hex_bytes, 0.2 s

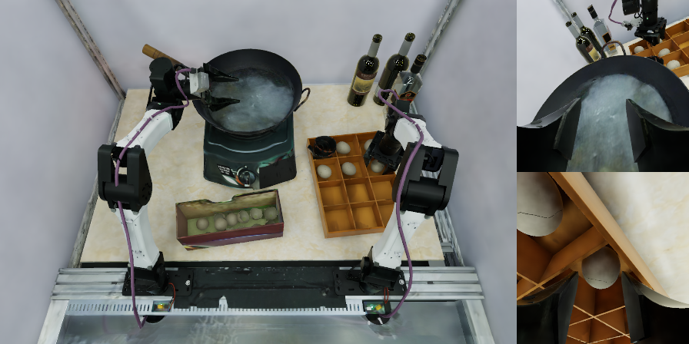R 361 926 519, 9 98 16, 85 1 -53, 52. L -93 673 638, 100 -2 5, 6 46 -88, 57. Camera 959, -3 88 48, 100 4 0

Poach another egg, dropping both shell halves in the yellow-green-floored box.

7FA7FC7FB802804800668800800800800800800567
